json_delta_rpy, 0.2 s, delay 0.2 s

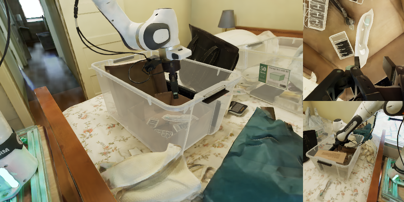R 649 0 148, 8 -12 -99, 59 80 -5, 42. Camera 189 -557 538, 44 74 -51, 84 -54 -5

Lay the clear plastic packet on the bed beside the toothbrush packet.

{"arm": {"position": {"x": 0.7, "y": -1.7, "z": -13.7}, "rotation": {"roll": -0.2, "pitch": 0.0, "yaw": -0.3}}}
